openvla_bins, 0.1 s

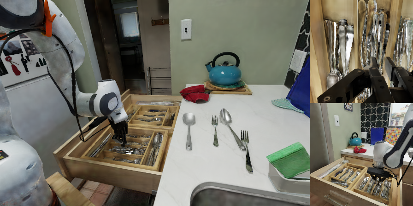R -165 212 801, 13 90 42, 24 -44 87, 19. Camera 398, -8 -90 -43

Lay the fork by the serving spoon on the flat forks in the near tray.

134 110 117 127 120 124 55
